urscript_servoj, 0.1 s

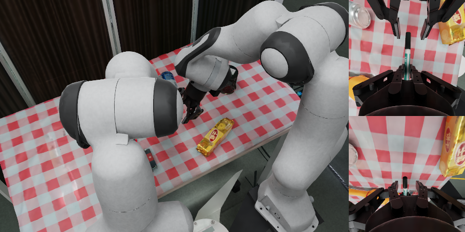R joints 18 10 -5 -144 57 143 2, 419 -78 86, -7 49 -87, -99 -12 1, 49. L joints -9 11 -19 -146 -14 162 23, 413 14 76, 2 -16 -99, -99 -13 0, 14. Camera -221 270 1114, 52 -26 -82, -44 -90 0
servoj([0.3179, 0.1694, -0.0830, -2.5203, 0.9988, 2.4913, 0.0355]) # right
rq_move(109) # right
servoj([-0.1634, 0.1948, -0.3342, -2.5526, -0.2421, 2.8255, 0.4036]) # left
rq_move(212) # left

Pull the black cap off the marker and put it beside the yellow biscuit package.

servoj([0.3204, 0.1995, -0.0723, -2.5073, 1.0356, 2.5110, 0.0018]) # right
servoj([-0.1634, 0.1946, -0.3349, -2.5528, -0.2455, 2.8255, 0.4042]) # left
rq_move(254) # left
